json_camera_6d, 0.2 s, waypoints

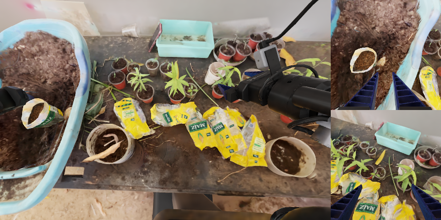R 223 -101 470, -32 -44 84, 91 -40 13, 103. L -447 -34 461, -20 -22 95, 91 -41 9, 31. Camera 732, 0 -33 -94
{"right": {"position": [0.223, -0.101, 0.470], "rotation": [-0.276, -0.802, -0.530, 0.906, -0.401, 0.133], "gripper": 0.103}, "left": {"position": [-0.447, -0.034, 0.461], "rotation": [-0.373, -0.883, -0.285, 0.906, -0.412, 0.091], "gripper": 0.031}}

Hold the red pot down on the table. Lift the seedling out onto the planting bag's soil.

{"right": {"position": [0.223, -0.101, 0.470], "rotation": [-0.277, -0.801, -0.530, 0.906, -0.401, 0.134], "gripper": 0.103}, "left": {"position": [-0.384, -0.048, 0.465], "rotation": [-0.274, -0.903, -0.331, 0.947, -0.314, 0.073], "gripper": 0.031}}
